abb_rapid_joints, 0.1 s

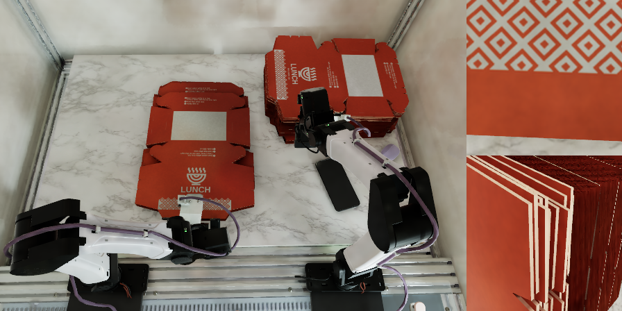R joints 17 92 59 -15 10 102, 420 -216 127, 67 0 -74, -74 0 -67, 92. L joints -78 84 39 -39 -36 -77, 135 94 49, 58 1 -81, -1 -100 -2, 93. Camera -136 0 967, 46 -1 -89, 0 -100 2
T_ROB_R: MoveAbsJ [16.9,92.3,59.2,-15.5,10.3,102.3], vmax, fine, tool0;
T_ROB_R: g_MoveTo 92.3;
T_ROB_L: MoveAbsJ [-78.0,83.8,39.1,-38.7,-36.1,-76.9], vmax, fine, tool0;
T_ROB_L: g_MoveTo 92.6;

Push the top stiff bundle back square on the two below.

T_ROB_R: g_MoveTo 93.0;
T_ROB_L: MoveAbsJ [-72.4,82.7,39.3,-32.5,-35.6,-68.0], vmax, fine, tool0;
T_ROB_L: g_MoveTo 93.0;
